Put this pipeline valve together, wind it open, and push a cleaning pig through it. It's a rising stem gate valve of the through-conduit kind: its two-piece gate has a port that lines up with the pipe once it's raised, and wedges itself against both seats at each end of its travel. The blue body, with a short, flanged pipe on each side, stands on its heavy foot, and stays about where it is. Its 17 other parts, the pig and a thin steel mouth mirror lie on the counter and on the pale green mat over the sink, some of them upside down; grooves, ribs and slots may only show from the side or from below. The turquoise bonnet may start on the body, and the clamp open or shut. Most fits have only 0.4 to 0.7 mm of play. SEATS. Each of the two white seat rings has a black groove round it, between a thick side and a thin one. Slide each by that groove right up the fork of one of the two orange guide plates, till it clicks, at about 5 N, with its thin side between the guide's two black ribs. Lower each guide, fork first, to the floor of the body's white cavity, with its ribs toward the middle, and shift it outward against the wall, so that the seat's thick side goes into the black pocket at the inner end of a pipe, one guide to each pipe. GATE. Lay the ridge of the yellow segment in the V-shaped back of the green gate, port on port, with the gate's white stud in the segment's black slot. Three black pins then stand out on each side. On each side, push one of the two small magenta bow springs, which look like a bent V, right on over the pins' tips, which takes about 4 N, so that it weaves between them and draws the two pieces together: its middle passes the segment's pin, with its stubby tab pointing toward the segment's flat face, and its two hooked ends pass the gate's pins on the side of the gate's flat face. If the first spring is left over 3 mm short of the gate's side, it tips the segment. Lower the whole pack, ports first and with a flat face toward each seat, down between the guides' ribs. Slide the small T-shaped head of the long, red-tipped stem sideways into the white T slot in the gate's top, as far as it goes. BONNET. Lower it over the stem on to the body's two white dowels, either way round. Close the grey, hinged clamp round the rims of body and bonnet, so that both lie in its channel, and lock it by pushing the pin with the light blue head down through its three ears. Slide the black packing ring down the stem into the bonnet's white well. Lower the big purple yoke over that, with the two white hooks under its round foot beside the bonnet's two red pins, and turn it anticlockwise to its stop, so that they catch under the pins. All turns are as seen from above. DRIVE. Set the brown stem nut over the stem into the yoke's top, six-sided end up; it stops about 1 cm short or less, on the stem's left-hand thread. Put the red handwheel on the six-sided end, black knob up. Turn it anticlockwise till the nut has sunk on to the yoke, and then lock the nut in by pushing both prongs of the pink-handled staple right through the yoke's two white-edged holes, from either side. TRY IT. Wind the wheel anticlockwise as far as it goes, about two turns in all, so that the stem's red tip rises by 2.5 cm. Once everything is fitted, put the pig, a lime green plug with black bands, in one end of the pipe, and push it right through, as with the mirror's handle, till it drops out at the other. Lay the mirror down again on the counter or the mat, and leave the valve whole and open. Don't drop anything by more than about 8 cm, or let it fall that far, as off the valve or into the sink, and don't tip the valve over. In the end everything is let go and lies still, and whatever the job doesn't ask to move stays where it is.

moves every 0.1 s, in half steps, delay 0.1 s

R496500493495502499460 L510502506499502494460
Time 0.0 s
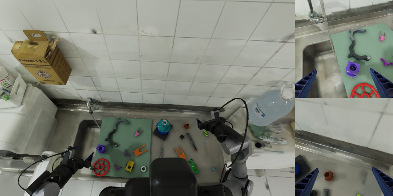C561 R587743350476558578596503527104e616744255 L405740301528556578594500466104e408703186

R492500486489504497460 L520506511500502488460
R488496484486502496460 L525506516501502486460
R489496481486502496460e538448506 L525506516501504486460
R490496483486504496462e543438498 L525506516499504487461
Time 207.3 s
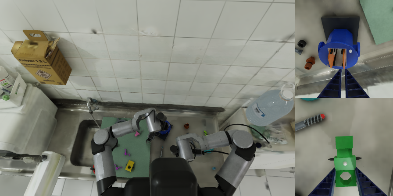C561 R553779293524597503508501400038e602688296 L520761344522595521417507555009e443706305

R475508512500466500490
R476510514500466500490
R476510514500464500490
R476512511500464500490
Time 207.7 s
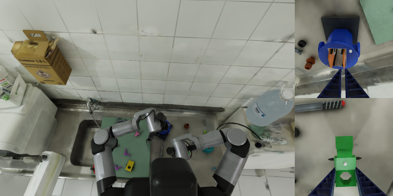C561 R548781296522597509534501406038e597690299 L520761344522595521417507555009e443706305

R475514512502466499490
R478516510502468499490
R483514507502472499490
R487512505501478497490
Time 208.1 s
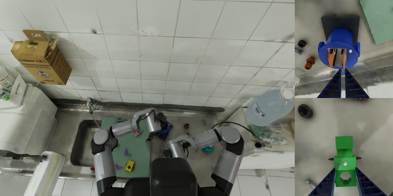C561 R544784298520597515556501417038e593692301 L520761344522595521417507555009e443706305

R492508502499490498490e495514503
R495506503500492500490e499514503
R493508504500488500490
R492508502500486500490
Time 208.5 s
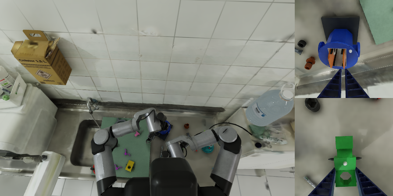C561 R542785299519597517563501422038e591694302 L520761344522595521417507555009e443706305

R492508502500488500490
R492508502500488500490
R494508501502490499490
R498506501
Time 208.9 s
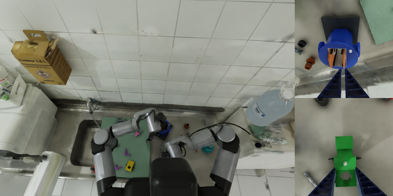C561 R540787300518597519569501428038e590695303 L520761344522595521417507555009e443706305

hold
hold
hold
R502508499
R502514499
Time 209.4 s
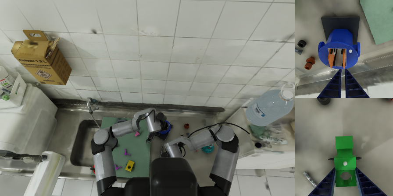C561 R540787300518596519570501428038e590696303 L520761344522595521417507555009e443706305

R501516497
R500510500498502501490
R500508500
R500510500
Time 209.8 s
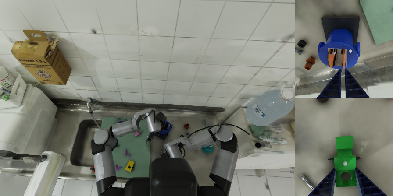C561 R541790299518597518569501428038e590697303 L520761344522595521417507555009e443706305

R500510500
R500510500
R498510501500502500490
R500508500
